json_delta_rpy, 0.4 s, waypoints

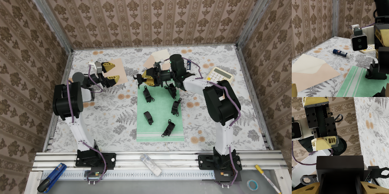R 382 60 169, -3 98 -17, -18 -18 -97, 31. L 419 219 181, 39 -92 7, -92 -38 6, 77. Camera -146 -2 943, 47 6 -88, 3 -100 -5

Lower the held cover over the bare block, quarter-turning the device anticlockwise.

{"right": {"position": {"x": -44.8, "y": -6.4, "z": 0.0}, "rotation": {"roll": -18.6, "pitch": 5.9, "yaw": -10.9}, "grip": 0.00}, "left": {"position": {"x": 1.3, "y": 22.1, "z": 0.0}, "rotation": {"roll": 0.0, "pitch": 0.0, "yaw": 3.1}, "grip": 0.82}}
